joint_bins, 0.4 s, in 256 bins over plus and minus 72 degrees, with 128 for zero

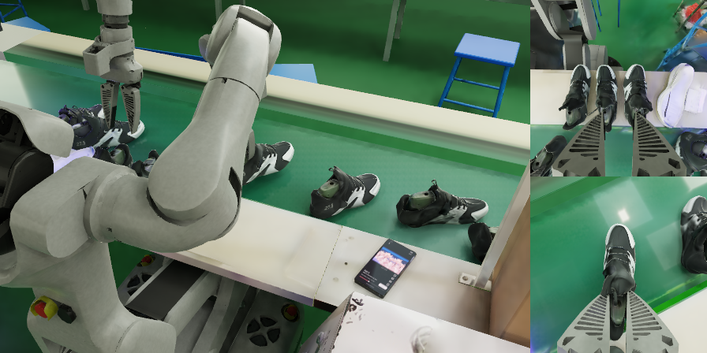R joints 31 6 -148 -58 -143 -20 -56, 608 -20 73, 15 -7 -99, -45 -89 0, 29. L joints -50 26 157 -73 -31 -76 -64, 434 235 203, -22 0 -98, -1 100 0, 57. Camera -315 -463 833, 71 30 -64, 38 -92 0

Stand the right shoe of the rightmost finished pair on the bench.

131 131 123 129 134 125 129 25 128 128 128 128 128 128 128 125
